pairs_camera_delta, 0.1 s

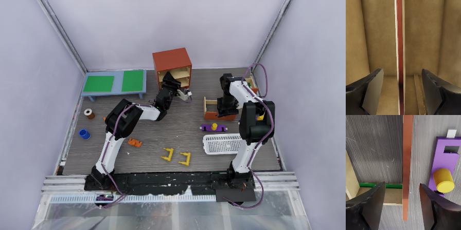R 260 -17 997, 18 47 86, -4 88 -47, 45. L -20 -212 1018, 30 -83 47, -1 49 87, 55. Camera 929, -1 -51 -86

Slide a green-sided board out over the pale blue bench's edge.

R: position x=+2 y=+13 z=+11 rotation rx=-1.8 ry=+0.3 rz=-0.1 grip=+1 | L: position x=+1 y=+0 z=-2 rotation rx=+0.0 ry=+0.3 rz=-0.2 grip=+1
